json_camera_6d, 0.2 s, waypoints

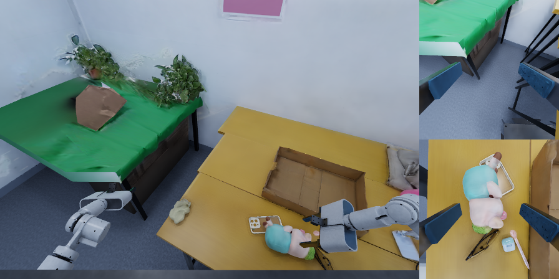R 372 358 700, -36 54 76, 44 -62 65, 94. L -415 242 866, -2 -3 100, 100 -3 2, 94. Base. Camera 886, 0 -73 -69
{"right": {"position": [0.372, 0.358, 0.700], "rotation": [-0.822, -0.570, 0.014, 0.439, -0.616, 0.654], "gripper": 0.094}, "left": {"position": [-0.415, 0.242, 0.866], "rotation": [-0.025, -0.999, -0.033, 1.000, -0.026, 0.015], "gripper": 0.094}, "base": [0.000, 0.000, 0.000]}

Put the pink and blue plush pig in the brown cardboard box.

{"right": {"position": [0.372, 0.358, 0.700], "rotation": [-0.822, -0.570, 0.014, 0.439, -0.616, 0.654], "gripper": 0.094}, "left": {"position": [-0.415, 0.242, 0.866], "rotation": [-0.025, -0.999, -0.033, 1.000, -0.026, 0.015], "gripper": 0.094}, "base": [0.007, 0.002, 0.007]}
